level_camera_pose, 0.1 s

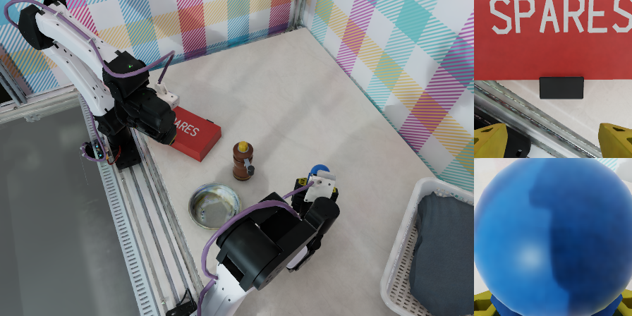R 203 806 455, 26 29 92, 96 1 -27, 50. L -214 769 595, 11 97 22, 85 2 -53, 61. Camera 865, 0 83 56, 100 0 0
R551702364526529592596501473050 L447692399511597522585502447061

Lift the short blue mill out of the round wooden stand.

R552691364528520594596495472038 L448690398515597521585499448062
